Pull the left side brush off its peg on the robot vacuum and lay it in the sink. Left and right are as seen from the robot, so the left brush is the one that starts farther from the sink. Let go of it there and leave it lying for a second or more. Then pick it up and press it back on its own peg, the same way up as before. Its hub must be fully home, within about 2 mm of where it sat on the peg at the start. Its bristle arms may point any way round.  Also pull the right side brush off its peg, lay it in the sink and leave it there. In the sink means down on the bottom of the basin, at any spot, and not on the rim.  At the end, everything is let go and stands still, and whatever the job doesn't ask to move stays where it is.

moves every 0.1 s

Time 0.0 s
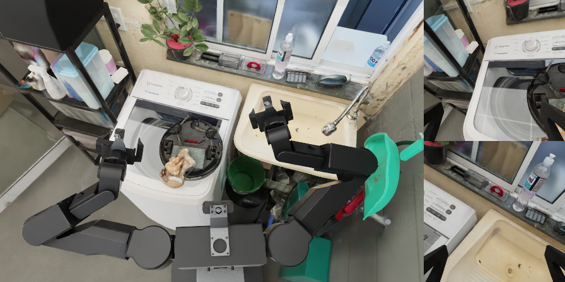C562 R550694391496535593594470515099e620691332 L421694359493540592596528495099e364704281

R484515503493500501460
R470533507485501502460
R454542511482499501460
R456544513482500500472e457486534
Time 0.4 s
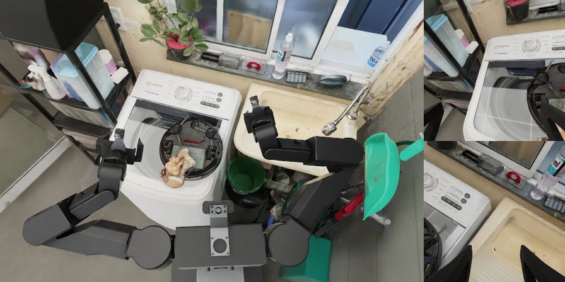C562 R537704392494552585595477520044e610689341 L421694359493540592596528495099e364704281

R463547513481501501489e460489528
R465540512484501499500
R462535512484502501500
R461543512481502501500
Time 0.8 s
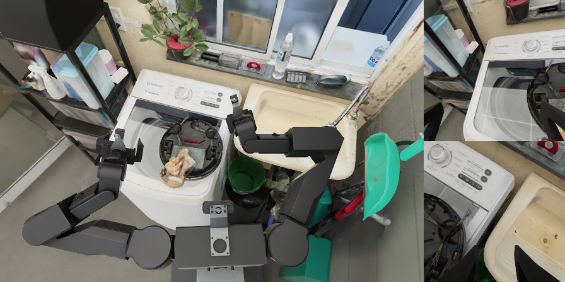C562 R523716395494567574596483524037e596687350 L421694359493540592596528495099e364704281

R462548512480502502500e460513524
R464546512481502503500e462513520
R466540512486502501500
R466547509484502501500
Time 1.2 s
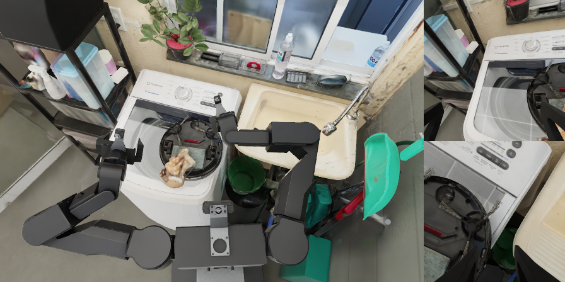C562 R506734398493584553596492527037e579692358 L421694359493540592596528495099e364704281

R471547505489502501500
R477540504496502500500e474518510
R485529502e482509505
R491523500
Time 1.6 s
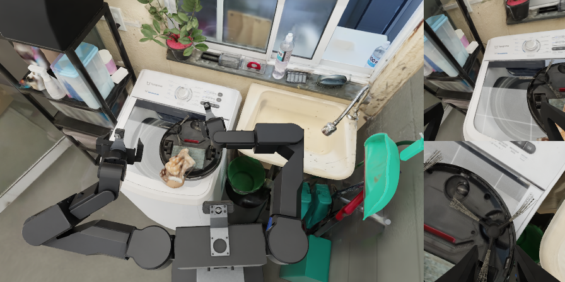C562 R497746398492587548596494526037e569699362 L421694359493540592596528495099e364704281

R497514501
R501513500
R502510500
R502508501
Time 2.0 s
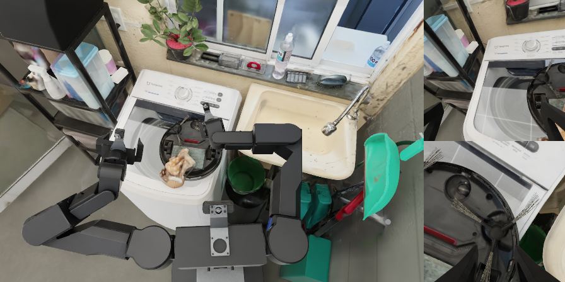C562 R496748399493588548596494526037e568700362 L421694359493540592596528495099e364704281

R501507500
R501504500
hold
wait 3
R500514501500501501500
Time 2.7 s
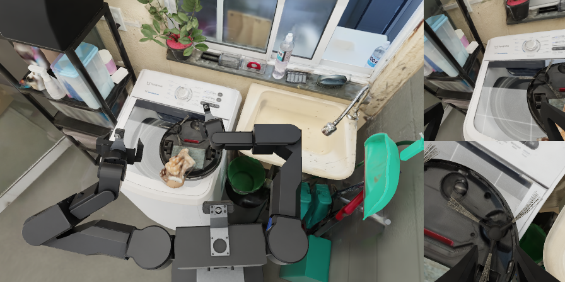C562 R496750399493587548596493526037e568702362 L421694359493540592596528495099e364704281

R500527502500502501500
R501532500
R501524501
R501514503
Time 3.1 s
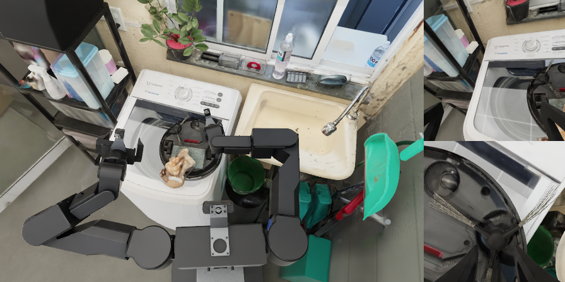C562 R497760400493588547597494524037e568710363 L421694359493540592596528495099e364704281

R501512503
R501510502
R501507502
R501504501
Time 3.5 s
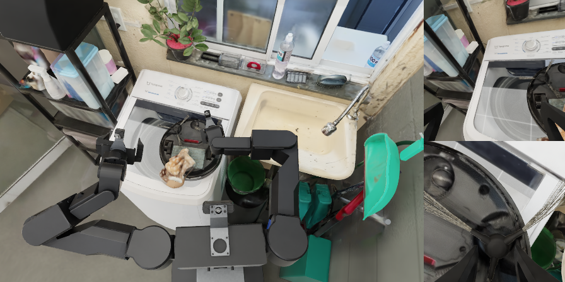C562 R497764400493588547597494524037e568713363 L421694359493540592596528495099e364704281

R501504501
R501502501
R501502500
R501502500
R501502500
R501502500
R501502500
R501502500
R501502500
R501502500
R501502500
R501502500
R501502500
R501502500
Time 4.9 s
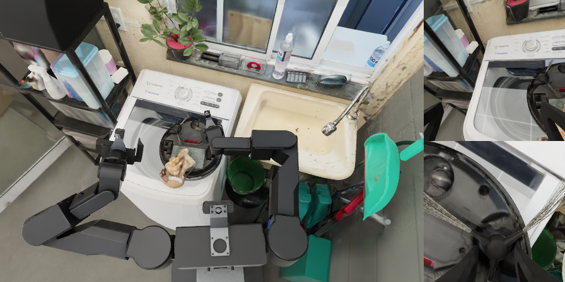C562 R497764400493588548597494524037e568713363 L421694359493540592596528495099e364704281

R501502500499500500464
R501502500499500500464
R501502500499500500477
R501502500500500500477
R501502500500500500477
hold
hold
R501502499
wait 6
R500502499
R500502499
R501502499
hold
R500493502
R498484505
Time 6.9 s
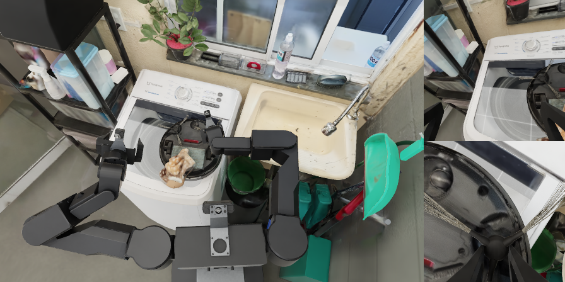C562 R497764400493588547597494524024e568712363 L421694359493540592596528495099e364704281

R497475509
R496468511
R496469510
R497475509504501501490
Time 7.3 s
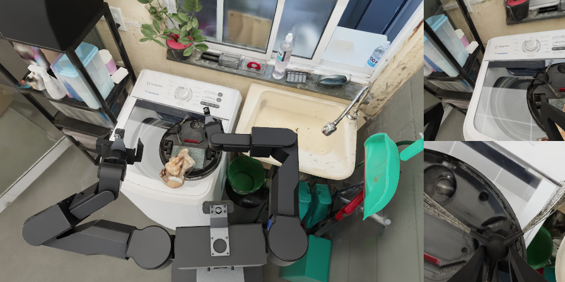C562 R496760402495589545597493524024e567709363 L421694359493540592596528495099e364704281

R498483505
R496487502
R496487502
R496487502
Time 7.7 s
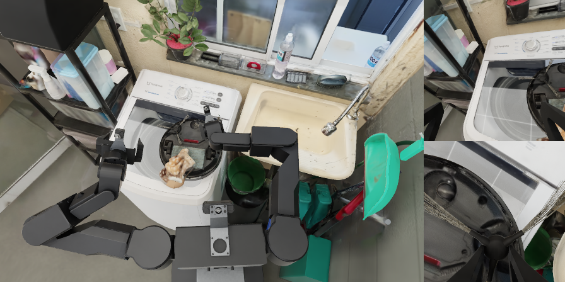C562 R496759403495589546597493524024e567708363 L421694359493540592596528495099e364704281

R497488502
R498492501
R499497500
hold
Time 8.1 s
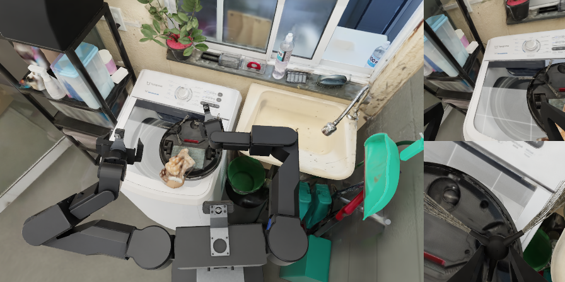C562 R496756403494588547597494524024e568706363 L421694359493540592596528495099e364704281

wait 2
R515483504
R531468508499501500490
R552471519499507502490
R564487524498510502490
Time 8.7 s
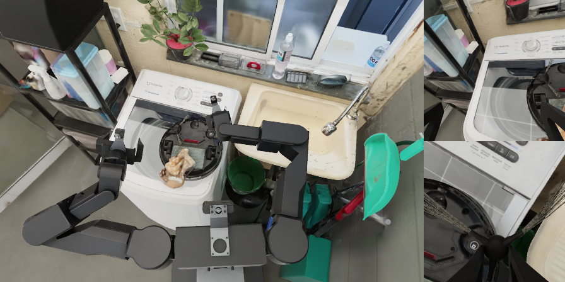C562 R506746407494588547597495522024e576700360 L421694359493540592596528495099e364703283

R564507521494510502490e542498485 L509514512494497497460
R562511522494510502490e537499485 L519529524488495494460e513486548
R566510524496510501490 L533540534483498493460e520482561
R568512523496511501490 L525535532484495494472
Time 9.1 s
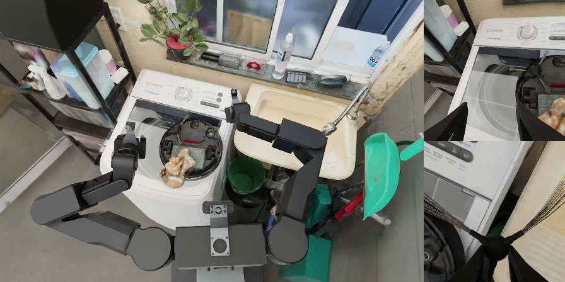C562 R527748416495591541599499514024e590700356 L428705367492555583598518498045e369700298

R568518520496512501490 L522533533486493493488
R565524517496512501490 L522534533485493494500
R564531513496514501490 L522534533484493494500
R564532512497516500490 L522535533484493493500
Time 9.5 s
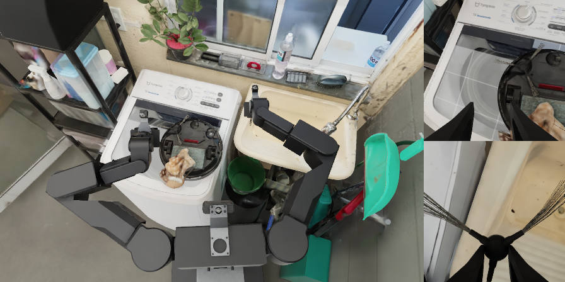C562 R549754424500592540600500499024e600704351 L437718379492570571600507504037e378696317

R563533510497516500490 L522536534485493493500
R563534509498515500490 L521540533484492493500e530502537
R563536508498515501490 L520540533483492493500e530502533
R564538506497515501490 L518534533485492495500
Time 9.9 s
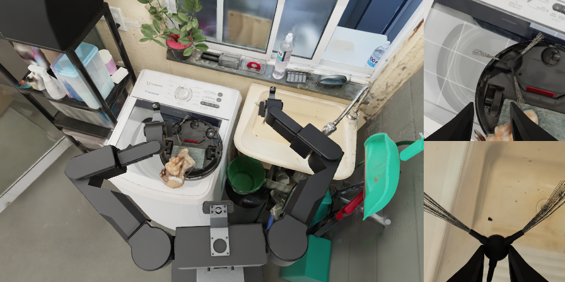C562 R566763429505592540599501485024e605709348 L446732389495584555599500510037e387697330

R564537506497515500490 L518534532487492493500
R564537506498515500490 L518540530488492494500
R563539503498516500490 L513537525493495496500e521516519
R564543499497516500490 L511533522497497498500e516513514
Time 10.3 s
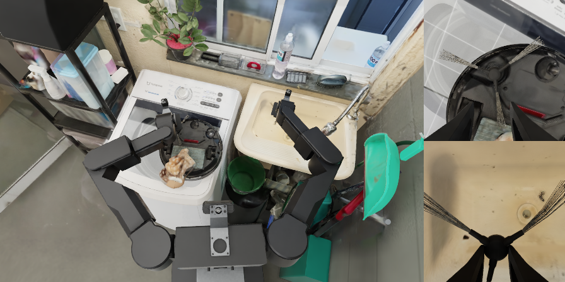C562 R588776435512592538594502467024e607716347 L454746402499591542598493518037e397705340

R561548495497512500490 L504523516
R558550492498510500490 L503523510
R552555486497507500490 L503513505
R550557481497505500490 L501504503
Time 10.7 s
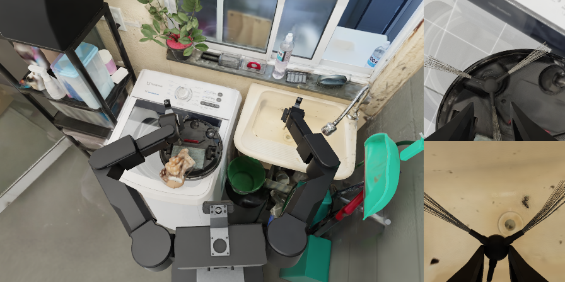C562 R604793435513592537592502461024e607724346 L455752404498591541598493520037e400708343

R548558478497504499490 L500501503
R547558477497504499490 L500501502
R541560475497505499490 L500501502e501493500
R536561474497505499490 L500501502e501492500
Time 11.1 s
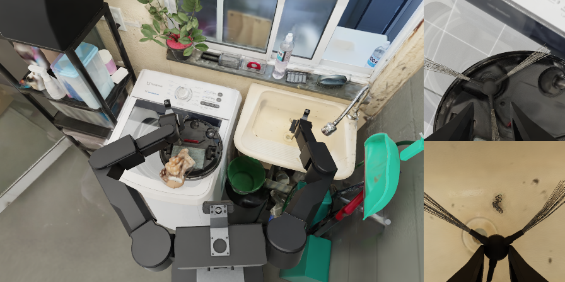C562 R617810431515592537591502459024e608732344 L455753405499591542598492520037e400708343

R519548481497503500490
R506533488498502500490 L499496503
R502516496
R504511495
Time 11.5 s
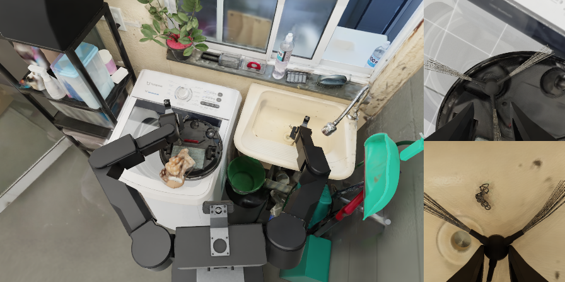C562 R620822428515592536591501459024e604738345 L454753405497591541598494520037e400707343

R506509494
R505508493
R503508494498501500518
R502508494498501500518
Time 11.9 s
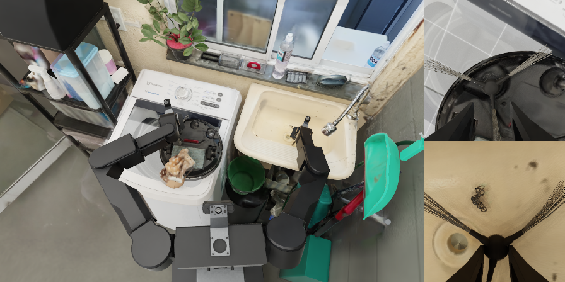C562 R621822428516592536591501458032e603739345 L455753405498591541598493520037e400706343

R502507494499501500516
R502507494
R502507494
R502504496
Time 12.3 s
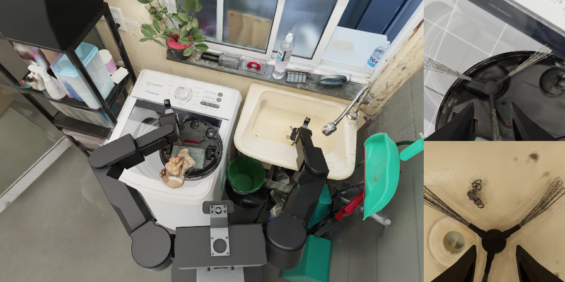C562 R621824427516592535590501457040e603739345 L455753405498591541598493520037e400706343

R502500498
hold
R501499500
R501496500
R501492499
R501485500
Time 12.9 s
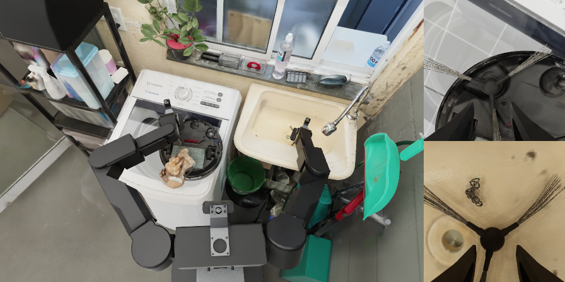C562 R621824426516593534590500457040e604739344 L455753405498591541598493520037e400706343

R500480502
R499472504
R497463508
R497470509
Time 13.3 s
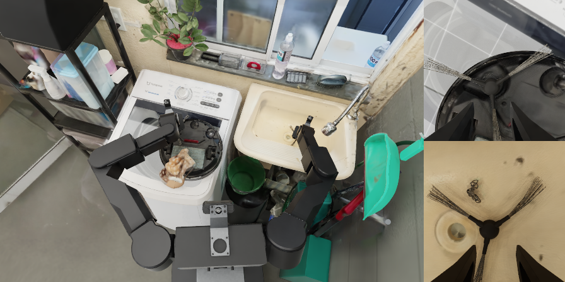C562 R622816425515593534590501456040e609735342 L455753405498591541598493520037e400706343

R498484507
R498495503
R499497502
R499497502
R499497502
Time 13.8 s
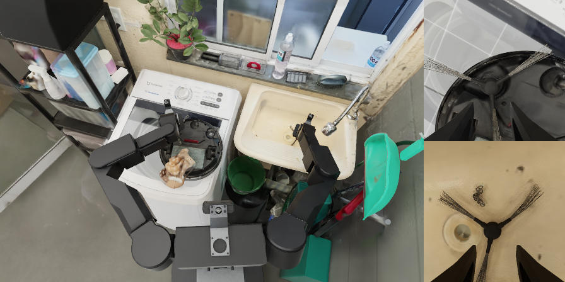C562 R622814426515593535590502456040e610734341 L455753405498591541598493520037e400706343

R499497501
R499497501
R500497501
R503497501
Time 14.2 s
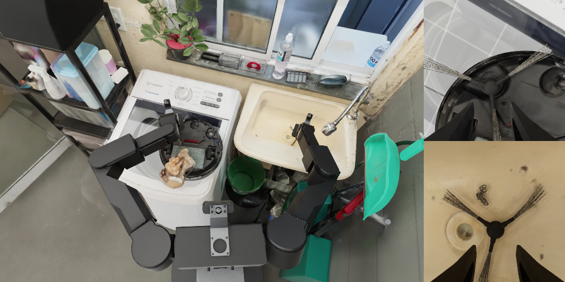C562 R621814426515593535590501457040e610734341 L455753405498591541598493520037e400706343

R503498501
R503499500
R503500499
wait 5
L499507502
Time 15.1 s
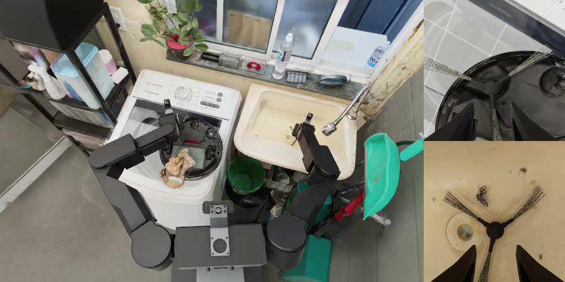C562 R621813427515592535590501457040e610733341 L455753405498591541598493520037e400706343

L498513505
L499520504
L500525502
L502522501
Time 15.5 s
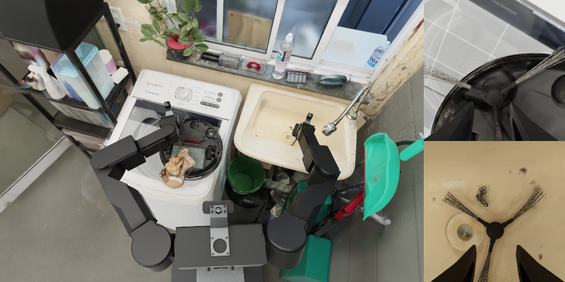C562 R621813427515592535590501457040e610733341 L454760407497591541598494520037e400710343

L503515501
L502510501
L502509501
L502507501
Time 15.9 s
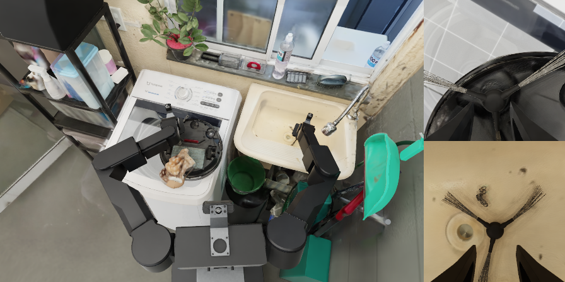C562 R621813427515592535590501457040e610733341 L454763407497591541598494520037e401713343

L502506501
L502503501
L501502501
hold
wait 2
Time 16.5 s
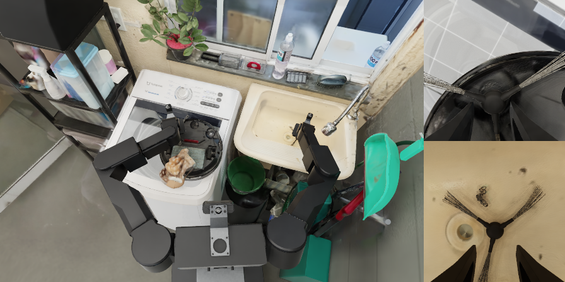C562 R621813427515592535590501457040e610733341 L454764407497591541598494520037e401714343

hold
hold
hold
hold
hold
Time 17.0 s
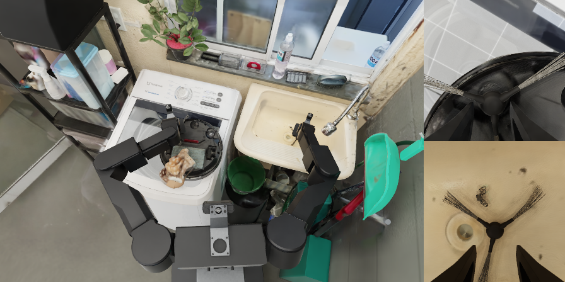C562 R621813427515592535590501457040e610733341 L454764407497591541598494520037e401715343

L500500500500500500464
L500500500500500500464
L500500500500500500477
L500500500500500500477
L500500500500500500477
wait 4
L500491503
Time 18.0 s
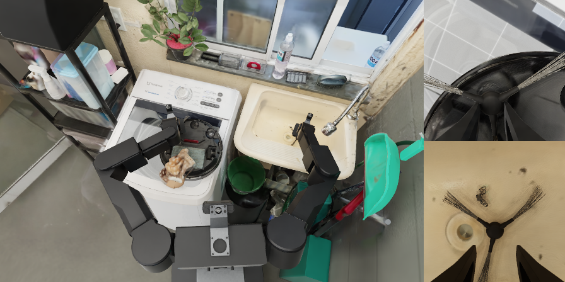C562 R621813427515592535590501457040e610733341 L454764407498591541598494520025e401714344

L500482506
L500475509
L500469511
L500476510
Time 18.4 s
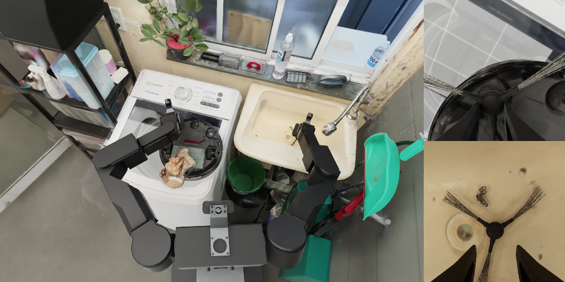C562 R621813427515592535590501457040e610733341 L454756410497591542598494520025e402710344

L500491503
hold
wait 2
L506501496499508501490
L511501494500516502490
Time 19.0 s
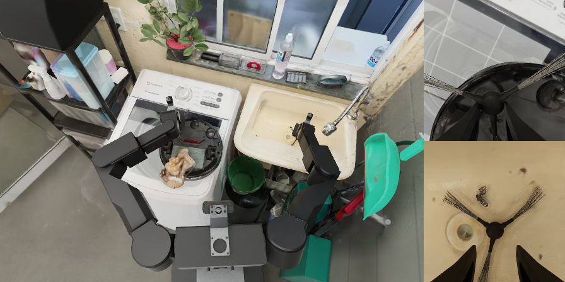C562 R621813427515592535590501457040e610733341 L457755411500591542599494512025e402708344

L511502492500518502490
L510502490500519503490
L510501490501518503490
L511500490501519503490
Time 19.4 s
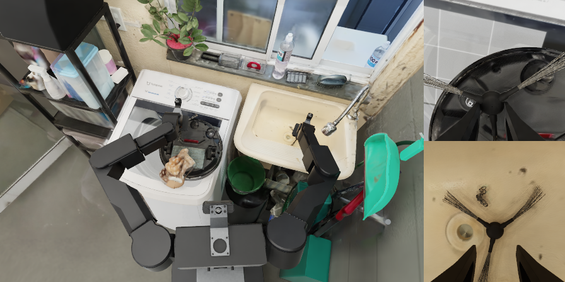C562 R621813427515592535590501457040e610733341 L462757409509591541599497485025e400708343

L512498490501519502490
L510498491502518502490
L510499491502519503490
L510499491502519503490
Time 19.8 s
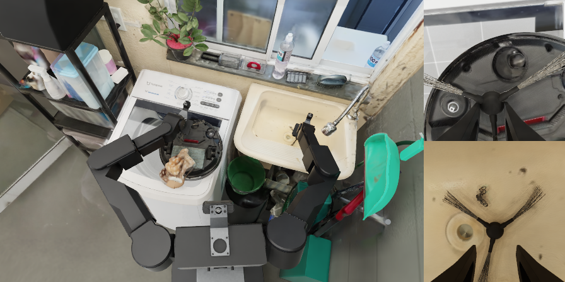C562 R621813427515592535590501457040e610733341 L468757406518591538591500459025e399707342

R487482506 L510497493502518503490
R475463512 L508497494502518503490
R461449522502497501500 L506498496502517503490
R455448524502496501500 L503500499502516503490
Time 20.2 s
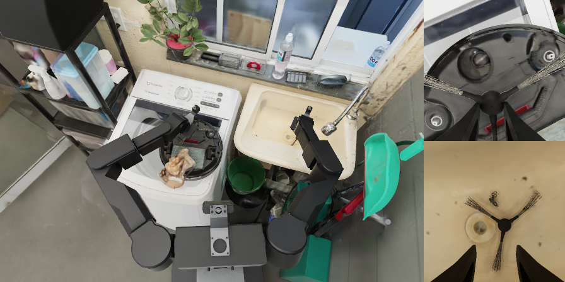C562 R616799430517593533589500454040e611727343 L475757402526591533575503434025e399707342

R455456516501497501500 L509506499502512503490
R450460513501496501500 L516512498502508502490
R444464510501488500500 L515516497501505501490
R444466508501482500500 L508517498
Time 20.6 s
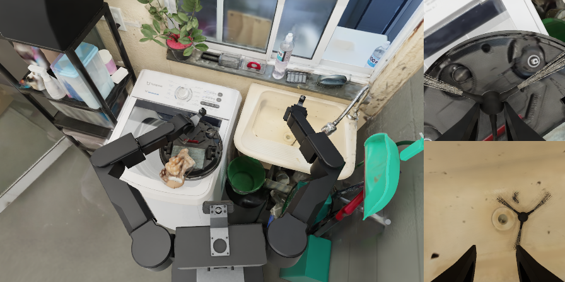C562 R601782433516592535592500460040e610719345 L480760402528590533568506427025e401707344

R447472501500479500500 L498516500
R451474498501479499500 L496511501
R451476494501479499500 L496505501
R453476491501479499500 L496504500
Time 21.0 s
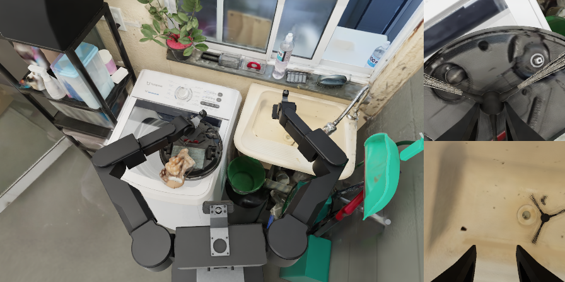C562 R584773432507592538599499483040e610714345 L480763402528591532568505427025e402709344

R453476490501479498500 L497504500500500501518
R452476490501479498500 L497504500500500501518
R451477491500479499500 L498502500500500501516
R451478491500479499500
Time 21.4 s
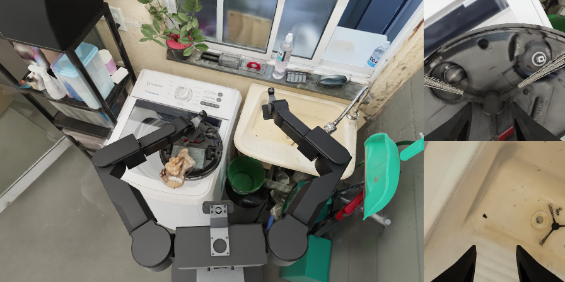C562 R567762427498592540599497514040e610708345 L480764402527591532568506427040e402709344

R451480491501479499500 L499496500
R446481490501478499500 L499492500
R445483488501478498500 L499485499
R447483488501479498500 L500480498
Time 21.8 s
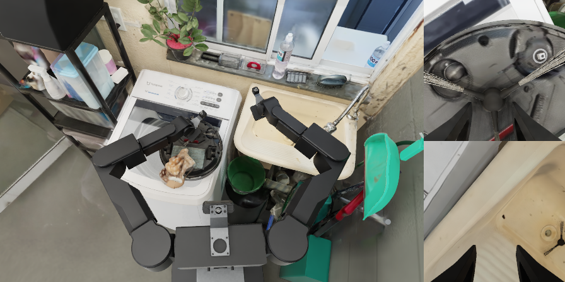C562 R550755423489591539591494540040e607704346 L479763402525592531568506427040e402708344

R447485487500479499500 L500472498
R446486487501479499500 L501468496
R444488486501479499500 L484465495502501497500
R444489484500478499500 L467465495502502497500
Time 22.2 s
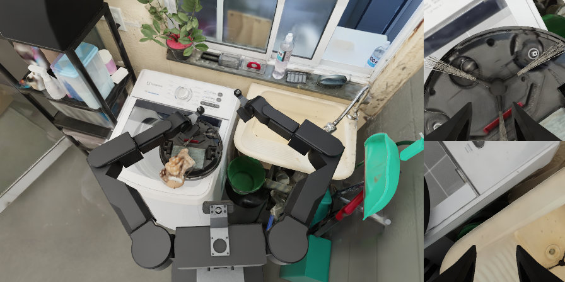C562 R532750418480591536576491564040e601701350 L475754401526591531567506426040e398704341

R444490483500478499500 L452466497502500497500
R446491483500479499500 L454466498503499497500
R446493482500480499500 L458465498503500497500
R446494482500480500500 L458466498503500497500
